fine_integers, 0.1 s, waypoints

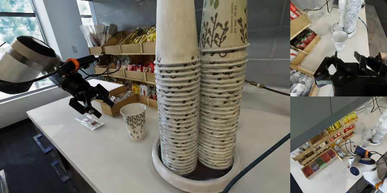R 434 -90 111, 26 -72 -64, -95 -30 -5, 72. Camera 209 -508 331, 66 65 -38, 66 -74 -11
43352,-8976,11084,19942,-14996,9739,7153

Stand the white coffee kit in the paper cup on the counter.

43640,-5628,11867,20556,-17769,6309,7194
